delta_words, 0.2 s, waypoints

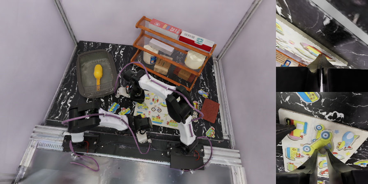R 17 893 425, -14 99 -7, -9 5 99, 12. L 16 960 339, 28 87 41, -86 42 -30, 0. Camera 975, 1 88 48, 100 -1 0

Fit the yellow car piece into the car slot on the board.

R right 6 down 10 near 13 tipnear 3 ccw 27 tipleft 9 close 12 L left 17 down 22 near 11 tipnear 4 tipleft 3
